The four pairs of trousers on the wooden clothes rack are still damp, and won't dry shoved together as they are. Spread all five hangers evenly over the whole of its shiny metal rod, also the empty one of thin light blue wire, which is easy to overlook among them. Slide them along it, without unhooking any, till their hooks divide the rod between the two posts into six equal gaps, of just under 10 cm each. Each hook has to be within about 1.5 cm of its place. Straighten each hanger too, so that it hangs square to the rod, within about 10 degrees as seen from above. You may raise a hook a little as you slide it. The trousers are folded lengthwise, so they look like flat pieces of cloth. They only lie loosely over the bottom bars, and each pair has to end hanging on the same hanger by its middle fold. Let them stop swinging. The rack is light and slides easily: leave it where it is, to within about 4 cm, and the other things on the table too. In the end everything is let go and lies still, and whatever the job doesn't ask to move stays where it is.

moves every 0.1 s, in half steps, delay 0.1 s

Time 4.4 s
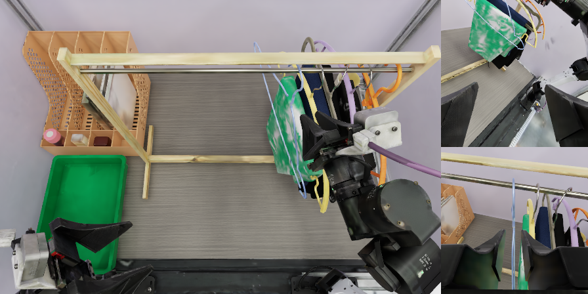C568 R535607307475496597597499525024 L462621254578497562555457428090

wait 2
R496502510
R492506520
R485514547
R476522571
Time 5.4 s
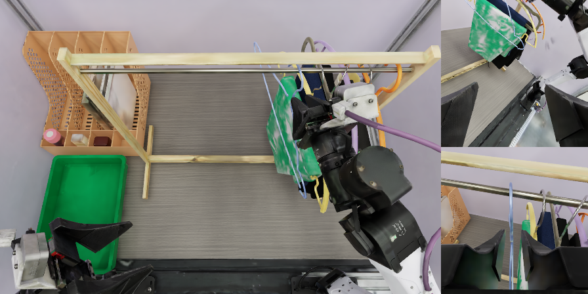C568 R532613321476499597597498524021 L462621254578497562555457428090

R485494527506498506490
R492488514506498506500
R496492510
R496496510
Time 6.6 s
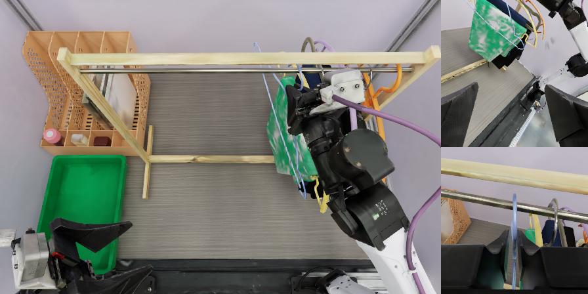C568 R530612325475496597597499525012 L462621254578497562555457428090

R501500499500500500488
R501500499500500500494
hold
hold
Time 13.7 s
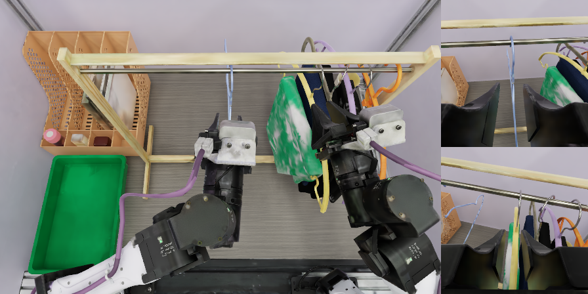C568 R541608312477488597597492522023 L500606306507491599600502493030

R508496483501486504500 L496484499503490497500
R512496484501490504500 L500484500503490497500
R515492484501490504500 L506488503503490500500
R514490483503490506500 L507492501503490500500
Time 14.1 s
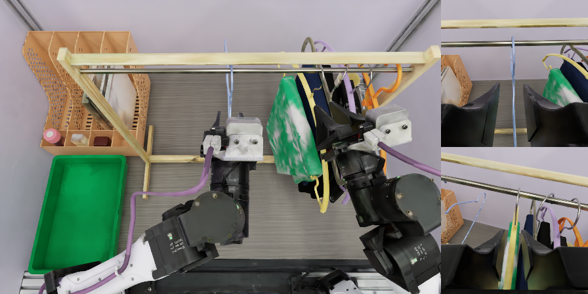C568 R542608312473488596596492526023 L501607307502491600600502498030

R512490484501492504500 L504488499503494500500
R507492484501492504500 L497484494
R501490484501494504500 L494478492
R501490484501494504500 L491476492503500494500
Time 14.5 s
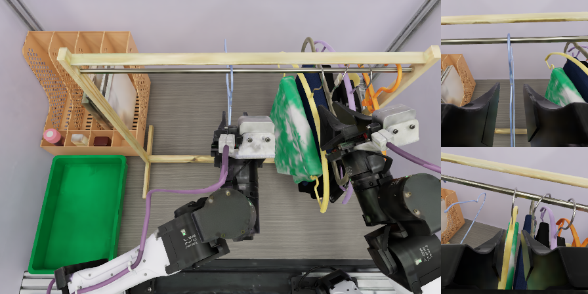C568 R543608312471488595596492528023 L502608308499491600600505501030

R504490484501496504500 L493476493503500494500
R504490484 L494476492503500494500
R505490486 L496482493
R505492489 L500494494
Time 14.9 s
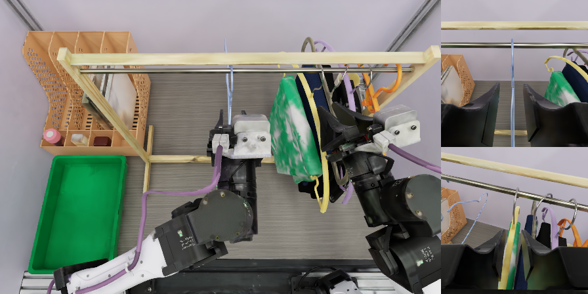C568 R543608311470487595595493529023 L501605307499490599600501502030

R503496494
L501504501
R500502503 L501504501
R499504504 L501504501
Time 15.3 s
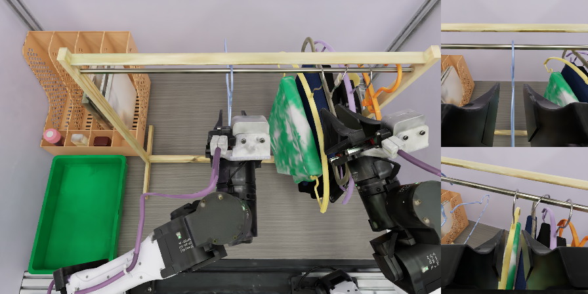C568 R544607310470486594595493529023 L501605306499490599600502501030

R500502503 L501504501
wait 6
L502506513
L502510521
L502520549
L504530571499500501500
L503536592
L508538596500500500500
L511528575501504499490
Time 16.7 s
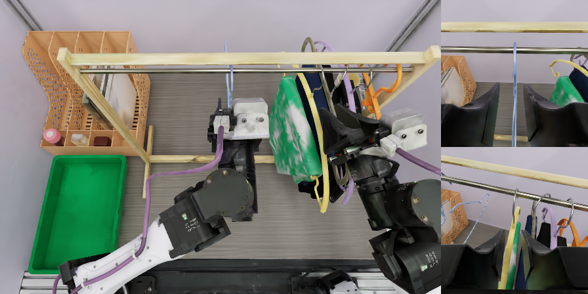C568 R544607310470487594595493529023 L501611318495491599600504505030

L510514554501506496490
L506494525503508491484
L500482511504506490490
L496478504504506490493
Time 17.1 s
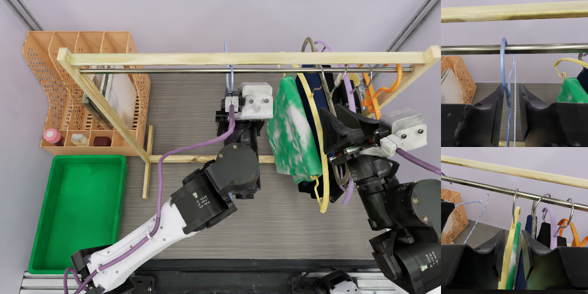C568 R544607310470487594595493529023 L502616325496492600600507505012

L494478503504504490500
L494480503504504490500
L492480503504502490500
L493480502503502491500
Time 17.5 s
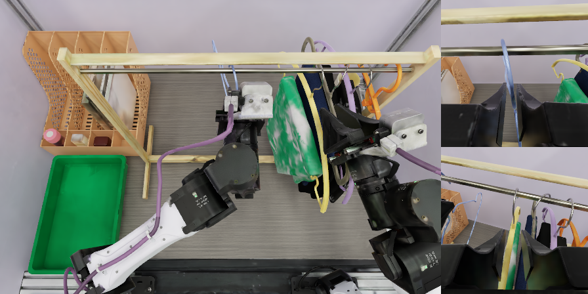C568 R544607310470487594595493529023 L503615325497491600600505503011

L493482502503502494500
L496488499
hold
L500506500
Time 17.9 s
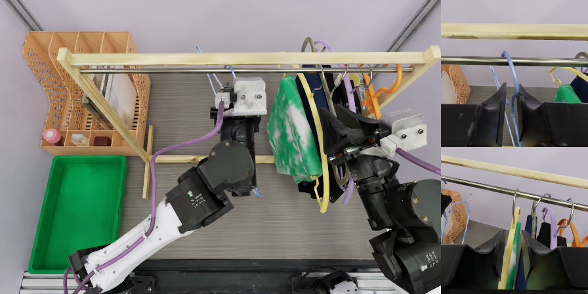C568 R544607310470487594595493529023 L502612325498490599600501503011

L500506500497500503488
L500506500497498503488
L500506500499498501494
L499506499
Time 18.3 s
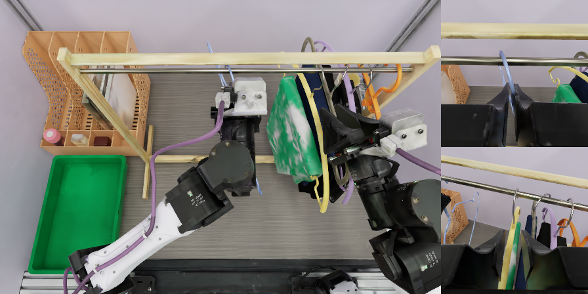C568 R544607310470487594595493529023 L502612325498490599600501502004

L499506499
L499506499
L492504500
L483504500
L465504499
L445504500
L419502500499500501497
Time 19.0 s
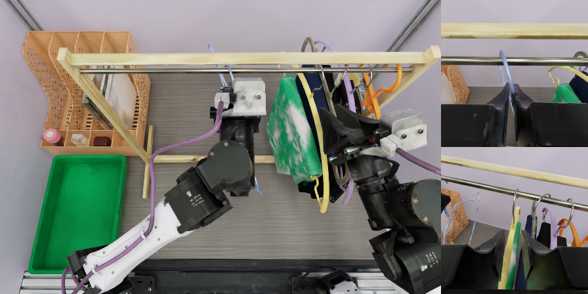C568 R544607310470487594595493529023 L501612325500489599600502500004

L402502501
L398502499
L400502498
L432502499
